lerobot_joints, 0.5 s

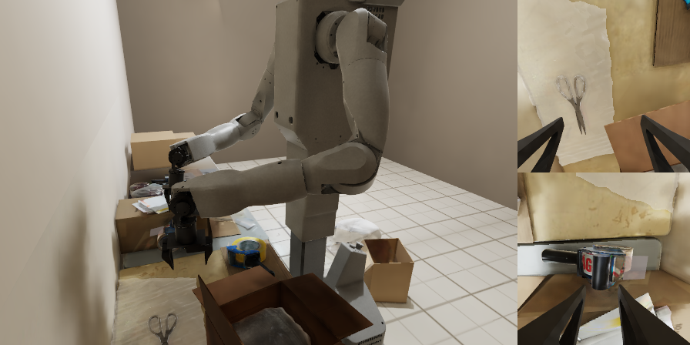R joints -16 -26 38 85 43 -32 68, 542 -118 191, 14 18 -97, 99 -8 13, 39. L joints 24 38 -43 -79 -37 13 76, 548 251 192, -3 -10 -100, -98 17 1, 90. Torso joints -30. Base. Camera 638 1027 745, -34 -87 -34, -93 37 0
{"right_j1.pos": -16.3, "right_j2.pos": -26.0, "right_j3.pos": 37.7, "right_j4.pos": 85.2, "right_j5.pos": 43.0, "right_j6.pos": -31.7, "right_j7.pos": 67.9, "right_grip.pos": 43, "left_j1.pos": 23.8, "left_j2.pos": 37.6, "left_j3.pos": -42.8, "left_j4.pos": -79.0, "left_j5.pos": -36.8, "left_j6.pos": 13.4, "left_j7.pos": 75.7, "left_grip.pos": 100, "t1.pos": -30.0, "forward.pos": 0.0, "left.pos": 0.0, "turn_left.pos": 0.0}

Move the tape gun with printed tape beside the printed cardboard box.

{"right_j1.pos": -17.9, "right_j2.pos": -24.9, "right_j3.pos": 37.9, "right_j4.pos": 82.8, "right_j5.pos": 42.5, "right_j6.pos": -31.3, "right_j7.pos": 68.9, "right_grip.pos": 45, "left_j1.pos": 23.8, "left_j2.pos": 37.6, "left_j3.pos": -42.8, "left_j4.pos": -79.0, "left_j5.pos": -36.8, "left_j6.pos": 13.4, "left_j7.pos": 75.7, "left_grip.pos": 100, "t1.pos": -30.0, "forward.pos": -0.1, "left.pos": -0.1, "turn_left.pos": 0.0}
